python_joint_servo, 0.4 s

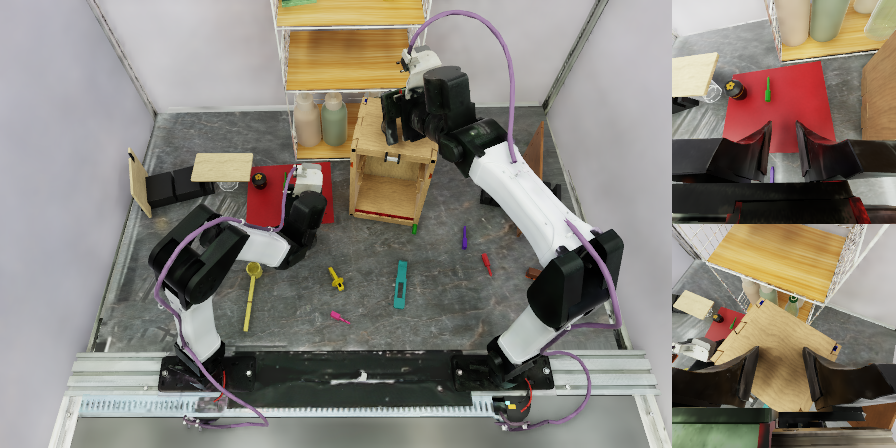R joints 25 94 91 -25 3 0, 436 -99 289, 82 36 -45, 40 -92 0, 70. L joints -39 106 42 35 -41 -8, 397 125 50, 93 10 -36, 4 -98 -17, 35. Camera -189 12 955, 50 2 -87, 0 -100 -3
right.servo_j([0.429, 1.638, 1.593, -0.443, 0.047, 0.000])
right.gripper.move(0.070)
left.servo_j([-0.675, 1.845, 0.741, 0.607, -0.719, -0.143])
left.gripper.move(0.035)

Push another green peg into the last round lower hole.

right.servo_j([0.427, 1.650, 1.598, -0.482, 0.036, -0.001])
left.servo_j([-0.527, 1.852, 0.762, 0.684, -0.542, -0.141])
left.gripper.move(0.036)
